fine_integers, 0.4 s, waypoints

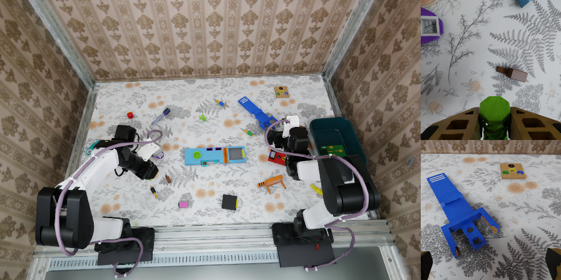R 383 -286 89, 90 0 -43, 1 -100 2, 93. L 230 218 75, 10 -36 -93, -62 -75 23, 21. Camera -138 -9 939, 49 1 -87, -3 -100 -2
38272,-28622,8917,26437,366,16766,9300,22970,21843,7520,26617,-8954,3098,2055

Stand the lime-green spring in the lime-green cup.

38281,-28624,8935,26432,362,16775,9300,26458,16721,11080,22879,-10721,6968,884
